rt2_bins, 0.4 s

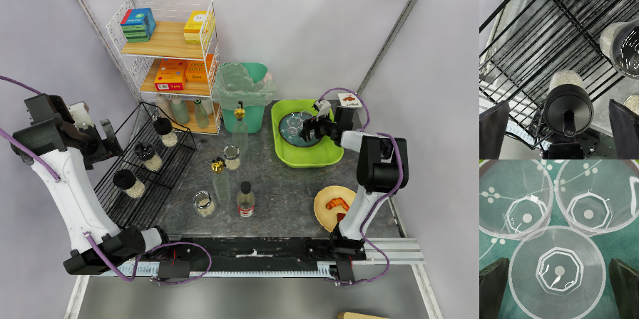R 502 -273 64, 72 47 -51, 54 -84 -2, 83. L 209 418 319, 49 24 -84, 44 -90 0, 82. Camera -114 17 859, 50 2 -86, 0 -100 -2

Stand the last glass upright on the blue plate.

0 120 125 145 126 130 129 1 128 128 128 128 128 128 0
